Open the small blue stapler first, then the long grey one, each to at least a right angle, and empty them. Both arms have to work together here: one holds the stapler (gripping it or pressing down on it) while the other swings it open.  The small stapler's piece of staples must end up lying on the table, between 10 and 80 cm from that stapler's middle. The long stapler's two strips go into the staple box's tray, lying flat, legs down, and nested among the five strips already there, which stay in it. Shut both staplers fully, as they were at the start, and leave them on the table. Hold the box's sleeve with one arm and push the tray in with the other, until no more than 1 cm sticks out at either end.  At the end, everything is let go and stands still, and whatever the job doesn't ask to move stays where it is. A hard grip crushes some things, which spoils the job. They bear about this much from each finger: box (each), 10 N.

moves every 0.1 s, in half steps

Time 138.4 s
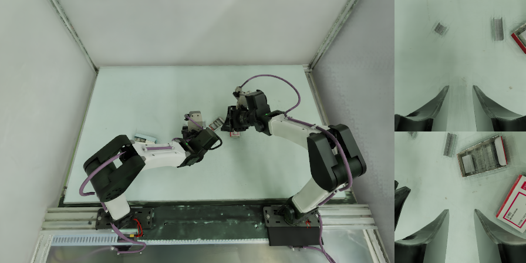C562 R527701361440569541580550532031 L493706354492560580599499510027

R516456436478514549507 L553500586
R504462455485508537505 L533498566
R501464462486508534500 L528500560
R498468470487506532500 L525500552
R505472465487506532500 L532500558
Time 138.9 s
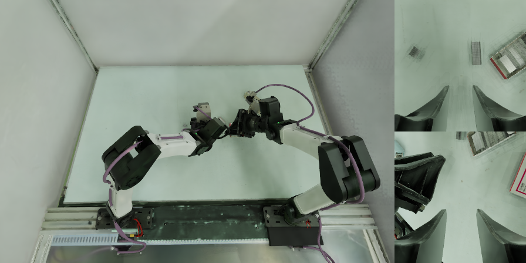C562 R530698354431561539571569518036 L500707364493560580599499510027

R503476472491504524500 L521500548
R499476477494504522500 L513504540500498500495
R495476483495502519500 L509506535500498500495
R497480482495502519500 L510506537
R500480485496502517500 L509506535
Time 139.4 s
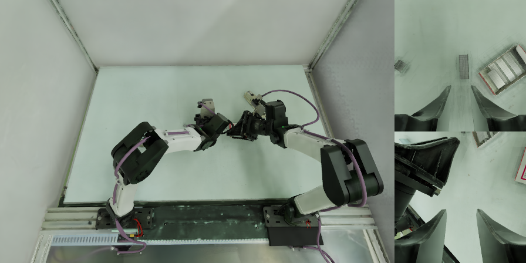C562 R531697352427556539564577510036 L504709369493560580599498510022

R499482483497502514500 L506504534
R497482484497500514500 L508502534
R497482484497500514500 L506502534
R498482486497500514500 L505504533
R498486486500500509500 L500502526
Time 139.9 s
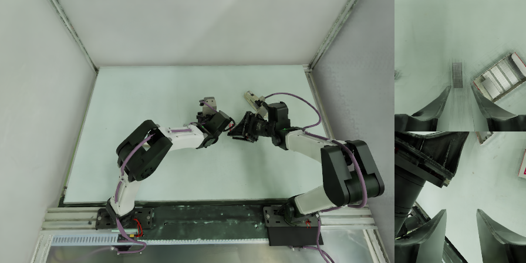C562 R531696351424553539559581506036 L506710372493560580599498510022

R496486486501498506500 L499500522
R497486488502498506500 L497498519
R497486488504496505500 L497498519
R497486488504496505500 L497498519
R498488490 L497498519
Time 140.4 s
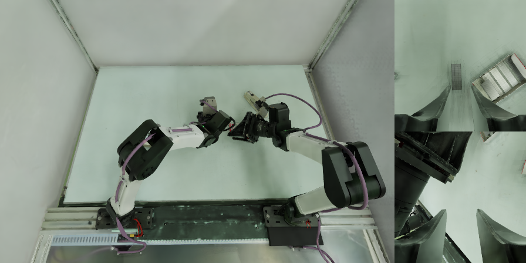C562 R531695350423551539557582506036 L506710373493560580599498510022

R498492494 L496498517
L498498510
hold
R501504497
hold
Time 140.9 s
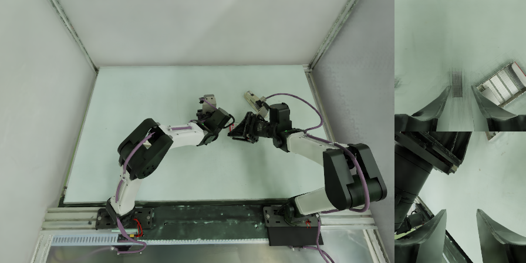C562 R531694349422550539556582508036 L506710375492560580599498511022

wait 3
L497508497
L494512496
L492516497500498500500
L490516498
L492514497
L492512497
L492510497
